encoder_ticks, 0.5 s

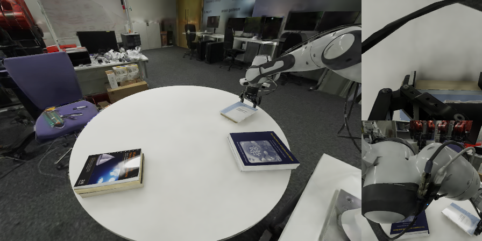R joints -51 70 24 -59 -26 125 -114, 617 -453 11, 1 2 -100, -100 6 -1, 87. Camera 228 464 562, 63 -50 -60, -64 -77 -3
1469,2844,2326,1371,1756,3466,756,87

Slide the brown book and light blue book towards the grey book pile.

1471,2792,2331,1272,1756,3504,797,88
